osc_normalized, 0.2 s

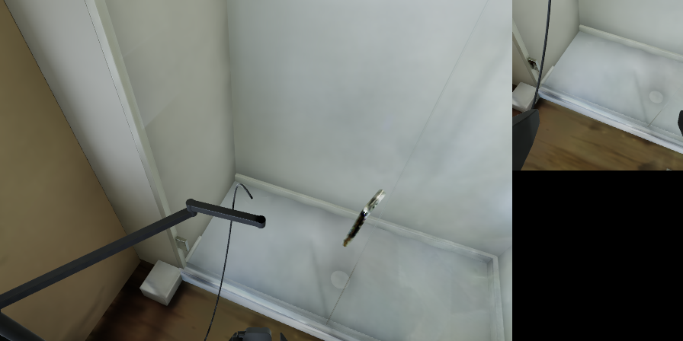R 354 -7 291, 79 -3 -61, -2 -100 3, 86. Camera 155 6 1014, 67 -1 -74, -1 -100 1

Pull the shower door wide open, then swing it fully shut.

[0.007, -0.012, -0.001, 0.000, 0.000, 0.000, -1.00]
